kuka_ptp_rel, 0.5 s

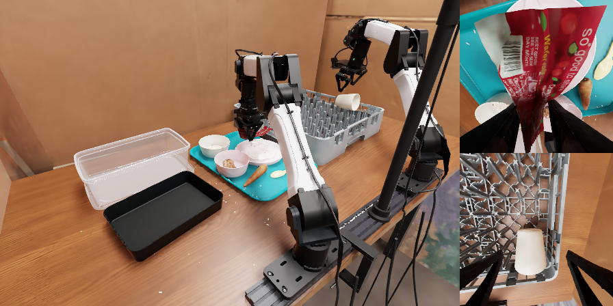R joints -30 133 141 -87 0 -33, 430 -493 190, 19 -12 -97, 7 -99 14, 93. L joints -23 142 135 -84 -1 71, 439 67 93, -2 2 -100, -100 10 2, 38. Camera -173 564 475, 72 -49 -50, -57 -82 -1

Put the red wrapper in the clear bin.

R: PTP_REL {A1 0.02, A2 0.27, A3 0.74, A4 -0.47, A5 0.06, A6 -0.04}
R: GRIP(93.0)
L: PTP_REL {A1 -0.02, A2 0.51, A3 0.87, A4 -0.54, A5 -0.10, A6 0.09}
L: GRIP(0.0)
